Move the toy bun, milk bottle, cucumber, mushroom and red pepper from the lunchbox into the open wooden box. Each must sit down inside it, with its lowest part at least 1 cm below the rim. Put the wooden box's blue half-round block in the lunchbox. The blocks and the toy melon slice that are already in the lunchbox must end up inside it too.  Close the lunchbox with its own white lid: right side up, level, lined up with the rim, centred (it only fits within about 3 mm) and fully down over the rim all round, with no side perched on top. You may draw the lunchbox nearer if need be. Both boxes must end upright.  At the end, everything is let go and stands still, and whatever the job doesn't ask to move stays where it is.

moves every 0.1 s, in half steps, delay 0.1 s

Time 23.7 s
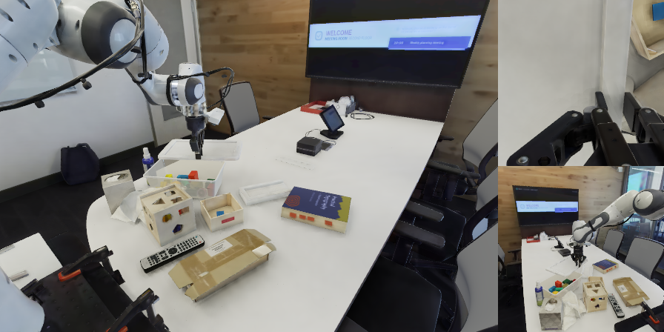C526 R445606492499600500493500400023e422493386

R591534450498554504490e530506486
R621546429497572505490e543508481
R644556407498590508490e554508473
R659562385500606509490e559506467
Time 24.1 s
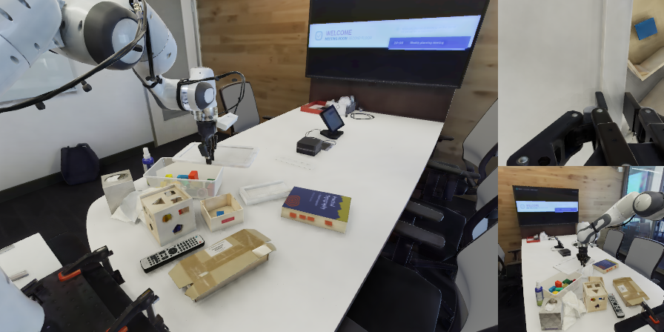C526 R459610486501600498469499405023e425494384

R669564366501618507490e562502462
R673564348499626506490e562500457
R674560330500632504490e562500453
R670556319500636504490e558498451
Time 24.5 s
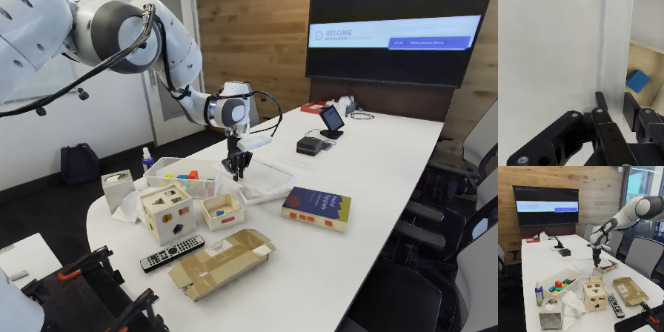C526 R488620466499600498422498437023e434496379

R661552310501636503490e558498448
R650546305502634501490e553498448
R633540308501628498490e548496450
R615534314501620498490e541496454
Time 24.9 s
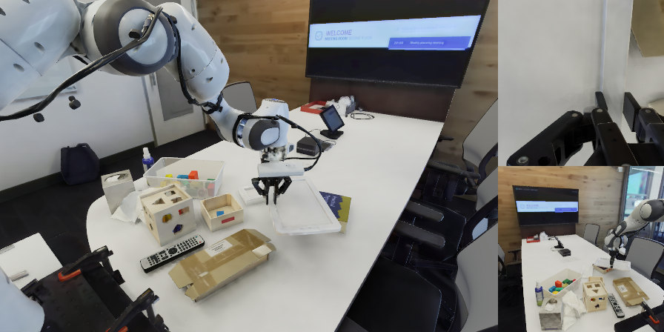C526 R516628437499600498400499498023e444497372

R595528331501608498490e535494457
R571522355503592499490e527494464
R551516387503574499490e519494471
R527510424503554499490e512492481
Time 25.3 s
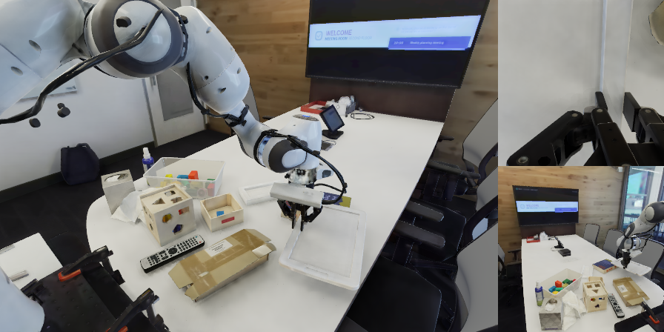C526 R534632411501600497412502547023e449498366

R507506459504534500490e503492490
R493504483504520502490
R486502493504514502490
R488500494503510504490
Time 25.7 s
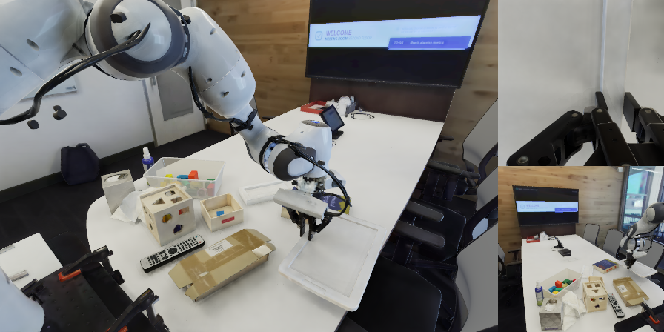C526 R537633405502600497420503560023e451498364

R488500492503508504490
R488500492503508504490
R489500490501506503490
R491498491
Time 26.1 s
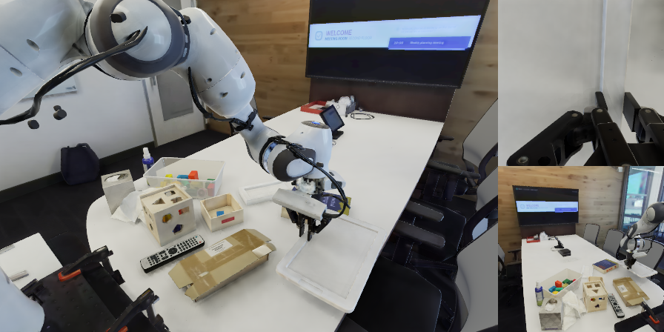C526 R537634405501600498422502562023e451498364

R494496495
R496494500
R497492501
R497492501
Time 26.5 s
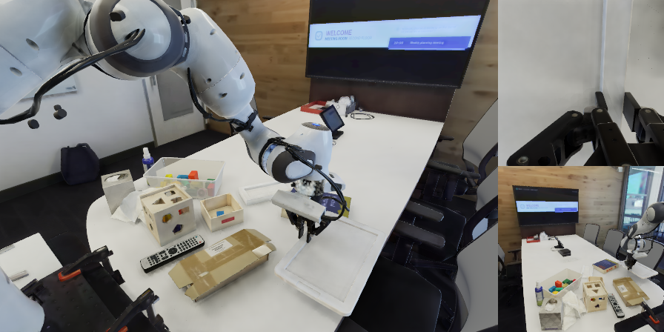C526 R536634404500600498423501563023e451498364

R498494499
hold
hold
hold
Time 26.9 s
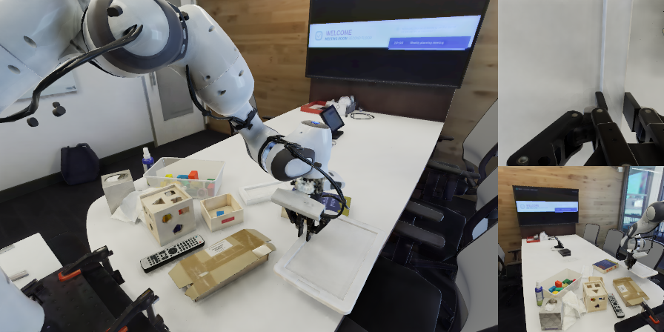C526 R536633404500600498423501563023e450497364

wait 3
R510530507503500499490
R518558514504500497490
R518586514
R518604514
R517604515
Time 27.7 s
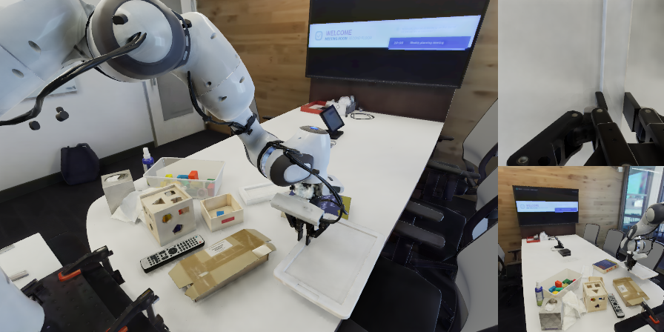C526 R535638403501600498423502563023e451500364

R517592515
R519578516
R519564516
R519546516
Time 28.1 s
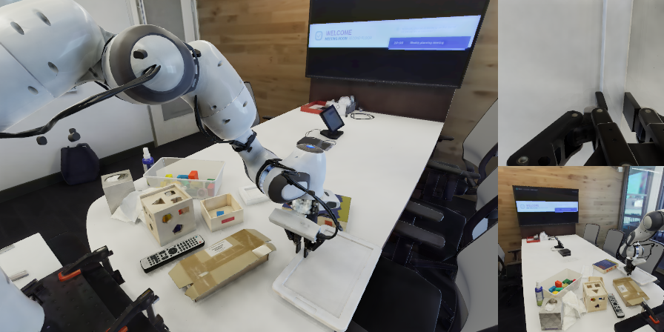C526 R535650403501600497422503563023e453509366

R517540515
R517536515
R515532514
R513532513
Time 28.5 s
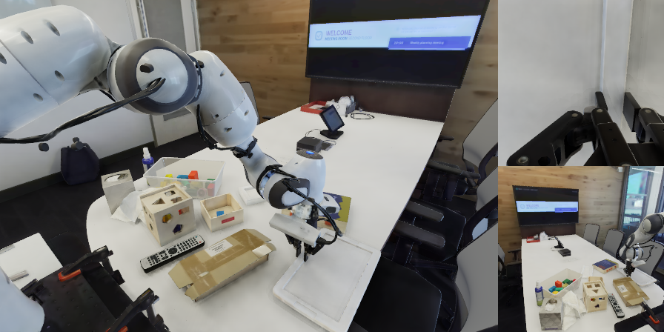C526 R535653403502600497422503563023e453512366

R512534513
R507528508504502502490
R504522506
R504518506
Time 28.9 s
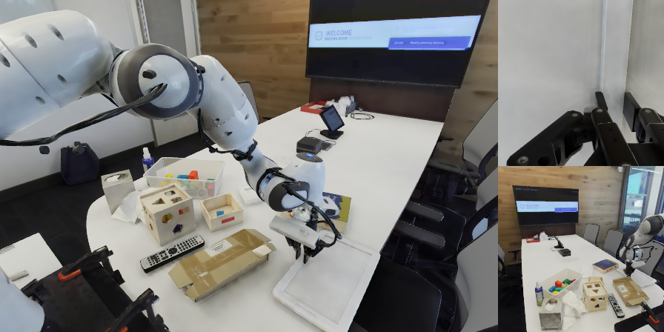C526 R535655403501600497422503563023e454514366

R505514507
R505514507
R505514507
R505514507
R505514507504502502521
R505514507504502502521
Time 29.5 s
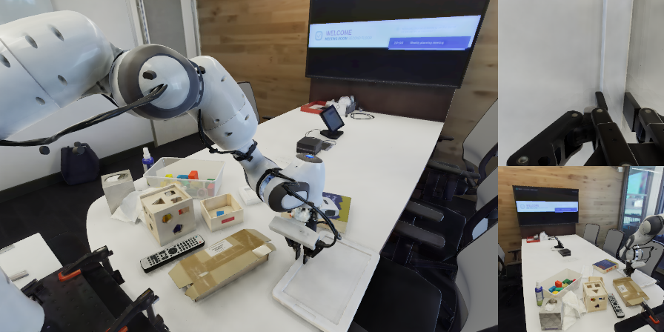C526 R535656403501600497422503563023e454514366

R506512505502500501521
R504510504502500501512
R503506504
R499504502
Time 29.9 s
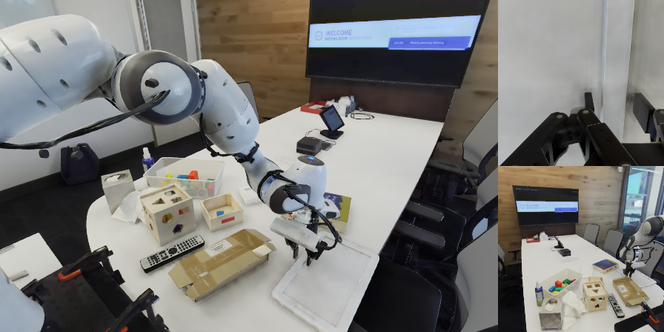C526 R536657404501600499423502564044e455516365

hold
R496502498
R496502498
R496502498
R496502498
R496502498
R496502498
R496502498
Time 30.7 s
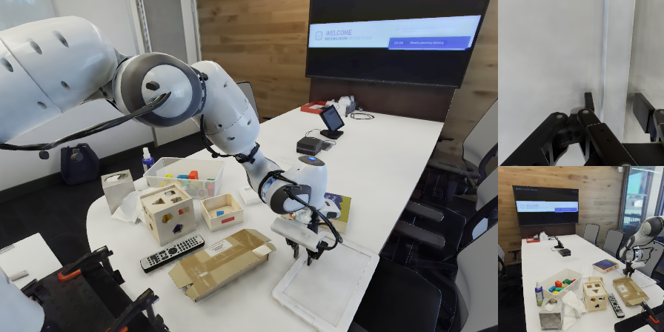C526 R536657404501600499423501564044e455516365

R496502498
R496502498
R496502498
R496502498
R496502498
R496502498
R496502498
R496502498
R496502498
R496502498
R496502498
R485464490497500501500
R473426482495500502500
R464384491
R465344502498498499500
R474360503
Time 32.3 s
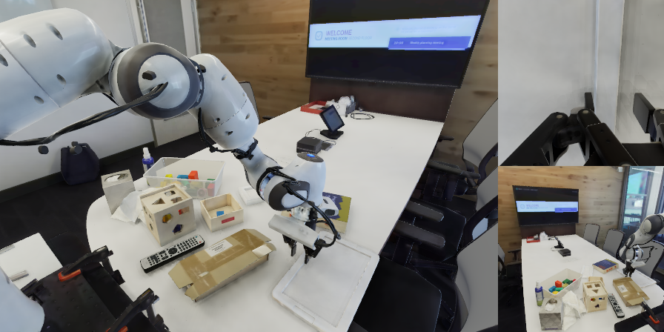C526 R533653404499600498422501563044e453512365

R459366515501490498500
R444380526504482500500
R429402538506474501500
R422418548509470500500
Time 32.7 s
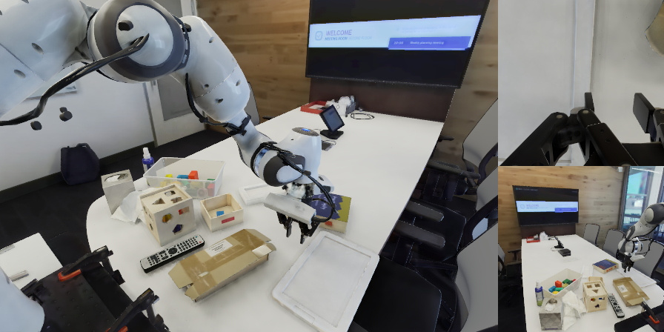C526 R529638410499600500419499558044e449499366

R423430546507470499500
R425446547507470499500
R426456548508472497500
R430464550509474496500
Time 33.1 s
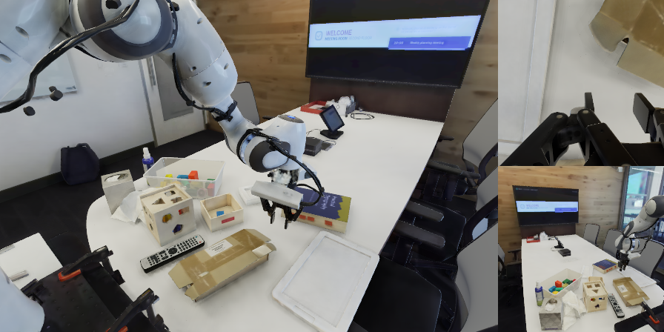C526 R515632420495600503410494543044e445491367

R432468551509474496500
R434470552509474496500
R436470551509474496500
R439472554510474494500
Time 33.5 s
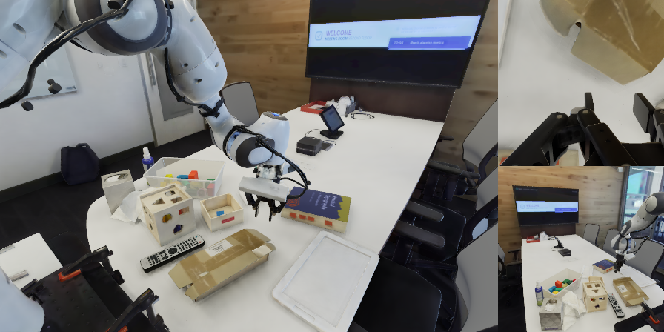C526 R505632428492600505406491532044e443489368

R441476555510474494500
R442478556510474494500
R442480558510476494500
R445484560509476496500
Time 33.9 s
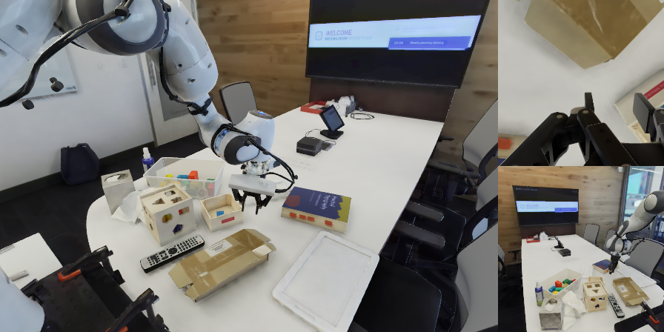C526 R492633439489599508402488517044e440489370

R446486562509476496500
R446492562511476496500
R447496565511476496500
R450500564512476495500
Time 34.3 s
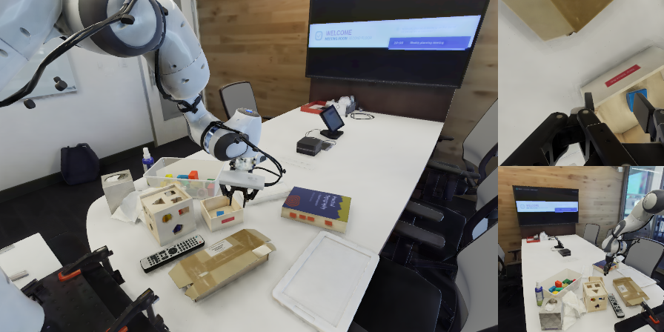C526 R482633447486599510401486506044e439489372

R473498549510482494500
R478496547508484493500
R485496544508486493500
R485494544507488495500
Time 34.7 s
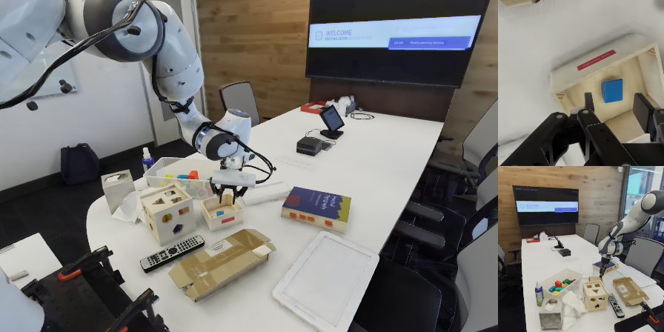C526 R473634453484598511401484495044e437491374

R488494541507488495500
R493494537507490495500
R497492532507492495500
R502492528505494494500
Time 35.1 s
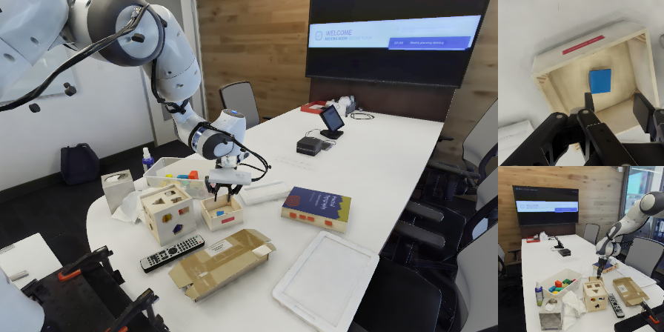C526 R468635457483598511402484489044e436492376

R506490523505496494500
R506488519505498494500
R503486517505498494500
R502484514505498494500
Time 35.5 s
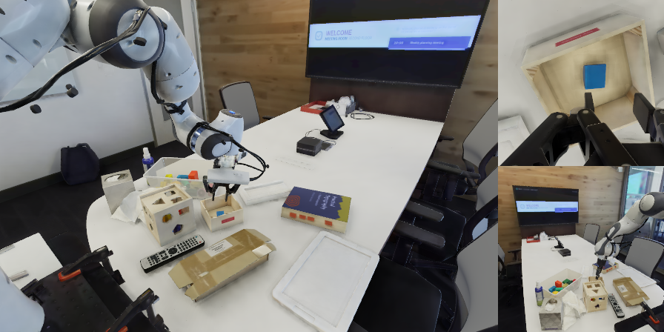C526 R466635459482598511402483487044e436493376

R503484513505498494500
R506484510505498494500
R510484507504500493500
R512486506504500493500
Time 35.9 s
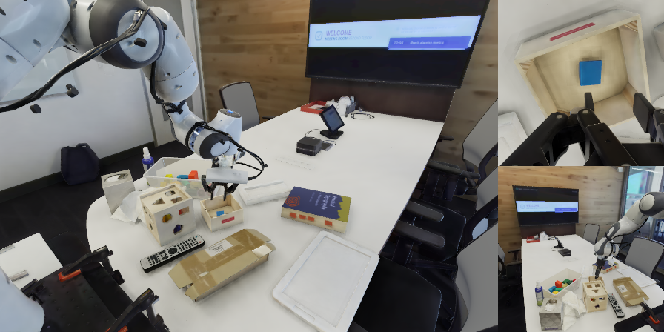C526 R464635460481598512402483486044e436493377

R512486506504500493500
R512486506504500493500
R512486504503500495500
R508488502
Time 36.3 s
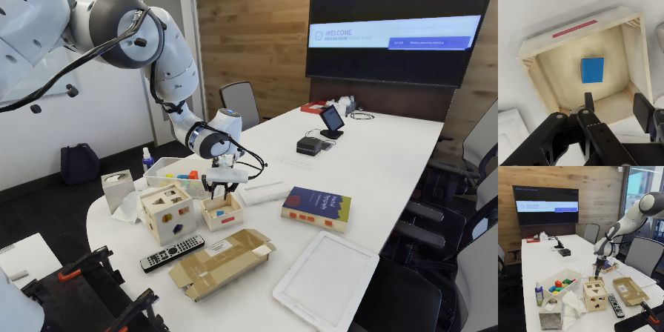C526 R465635461483598513402485485044e436492377

R505488498
R503490495
R501494494
R499496493
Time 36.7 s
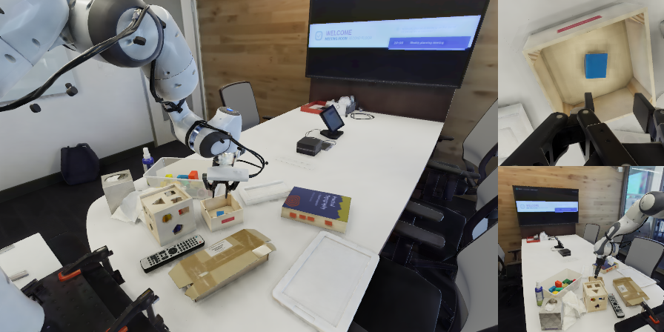C526 R466634462484598514402486485044e436492376

R499500493
R500500496
hold
hold
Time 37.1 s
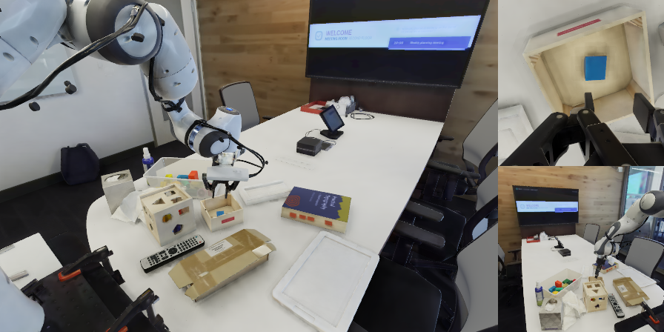C526 R466633461484598513402486485044e435492376

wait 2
R503530508503498499500
R506558514503496499500
R508566515504496497500
R510584516
R511586519
